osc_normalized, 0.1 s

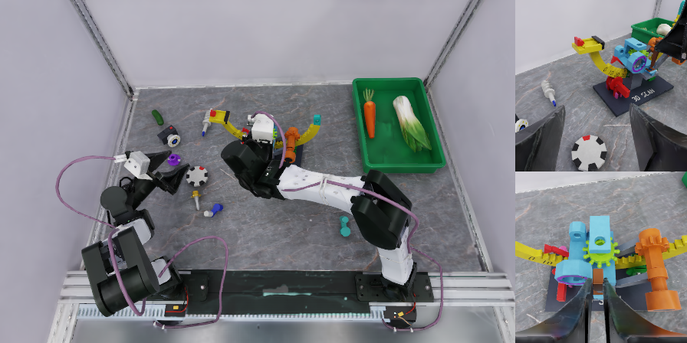R 366 45 180, 95 -16 -26, -17 -99 -1, 9. L 298 279 204, 77 -62 15, -63 -77 1, 65. Camera -149 24 948, 48 4 -88, 1 -100 -4

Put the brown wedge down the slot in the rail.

[-0.001, 0.000, -0.004, 0.000, 0.000, 0.000, 0.95, 0.000, 0.000, 0.000, 0.000, 0.000, 0.000, -0.63]
